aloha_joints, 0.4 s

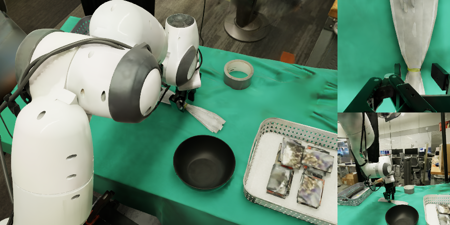R joints 19 30 -7 -117 -2 146 105, 588 113 14, 1 -8 -100, 100 -1 1, 46. Camera 10 -227 961, 45 32 -83, 58 -82 0
[0.330, 0.521, -0.118, -2.034, -0.042, 2.554, 1.833, 0.57]

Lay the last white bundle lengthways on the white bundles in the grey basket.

[0.329, 0.518, -0.115, -2.045, -0.033, 2.569, 1.832, 0.52]
